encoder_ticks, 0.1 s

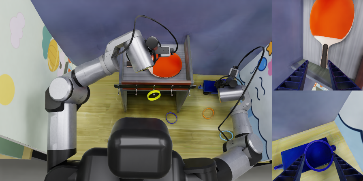R joints -35 -55 20 -64 -43 48 -62, 536 -510 95, 61 -23 -76, -35 -94 0, 63. L joints -112 32 -55 -73 73 95 109, 500 -37 441, 48 -14 -87, -88 -9 -47, 46. Camera -24 -26 1255, 41 2 -91, 2 -100 -2
1650,1425,2280,1321,1561,2589,1346,63,777,2411,1419,1219,2879,3125,3290,46

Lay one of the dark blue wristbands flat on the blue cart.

1649,1427,2280,1321,1562,2590,1349,22,777,2411,1419,1219,2879,3125,3290,48
